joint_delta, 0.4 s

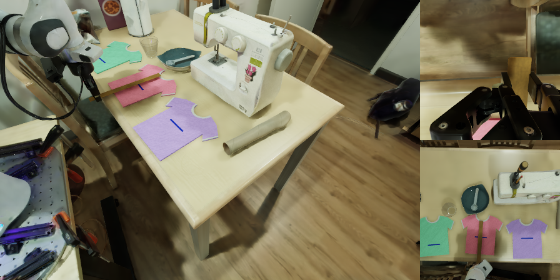R joints 50 22 0 -145 2 167 43, 290 348 24, -1 1 -100, -10 99 2, 25. Camera 351 -428 552, 32 53 -78, 86 -50 1

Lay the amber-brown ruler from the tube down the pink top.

R507516494509475499531475
